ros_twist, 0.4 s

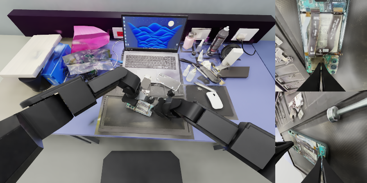R 454 -50 23, 26 60 -76, -30 -70 -65, 2. L 496 52 33, 0 0 -100, -92 39 0, 2. Base. Camera 218 27 616, 50 0 -86, 0 -100 0

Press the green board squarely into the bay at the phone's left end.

right_twist: {linear: {x: 0.000, y: 0.000, z: 0.000}, angular: {x: 0.00, y: 0.00, z: 0.00}}
right_gripper: {position: 0.002}
left_twist: {linear: {x: 0.009, y: 0.002, z: -0.012}, angular: {x: 0.00, y: -0.02, z: 0.01}}
left_gripper: {position: 0.018}
cmd_vel: {linear: {x: 0.000, y: 0.000}, angular: {z: 0.000}}
